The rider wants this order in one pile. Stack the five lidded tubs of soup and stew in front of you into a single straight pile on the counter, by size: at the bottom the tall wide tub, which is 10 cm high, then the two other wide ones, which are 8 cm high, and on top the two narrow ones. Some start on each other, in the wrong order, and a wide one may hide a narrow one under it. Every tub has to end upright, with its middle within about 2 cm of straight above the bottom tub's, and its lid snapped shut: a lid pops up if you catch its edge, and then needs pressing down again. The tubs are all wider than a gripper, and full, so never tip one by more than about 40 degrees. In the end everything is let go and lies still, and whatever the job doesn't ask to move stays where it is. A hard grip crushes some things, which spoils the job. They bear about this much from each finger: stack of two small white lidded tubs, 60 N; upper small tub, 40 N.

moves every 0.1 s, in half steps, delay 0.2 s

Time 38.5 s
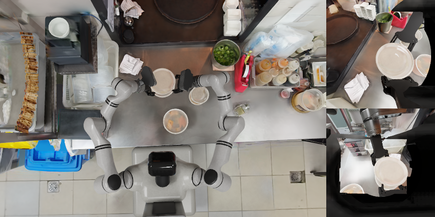C584 R520848315442581508513500599063e581795260 L490848311536592515539500408063e434790257

R525498495 L470500498
R524482494 L470482496
R531464492 L467464493
R525472495 L473474498
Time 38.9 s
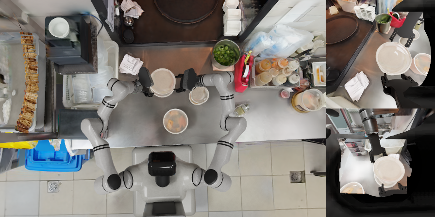C584 R523846316441580508513499599062e583793260 L488847309537592515538499408063e431790256

R514490496 L483492501
R507502495 L489502501
R507502495 L489502501
R508502494 L492502501
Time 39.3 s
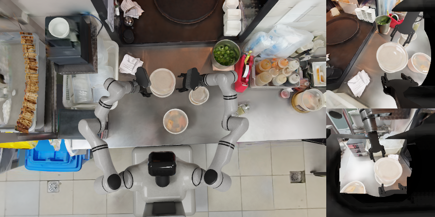C584 R526841316441580508513499599062e584791260 L485843309537592515538499408063e429788255

R508502494 L494502500
R507502498
R504502498
hold
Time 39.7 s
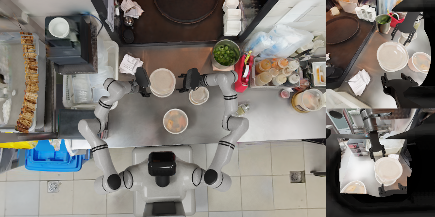C584 R526841315441580508513500599062e584791260 L484843309536592515538500408063e429788255

hold
hold
hold
R507500482 L497504487501500498500
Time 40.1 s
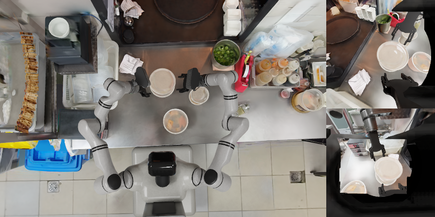C584 R527841315441581508513500599062e585791259 L484843309536592515538500408063e428789255

R513500466500502503500 L495508472501502496500
R518502447502504507500 L496514458502502491500
R521504434502506510500 L498516449502502488500
R519504443502506510500 L499514457502502488500
R516506443501508511500 L506516458503502487500
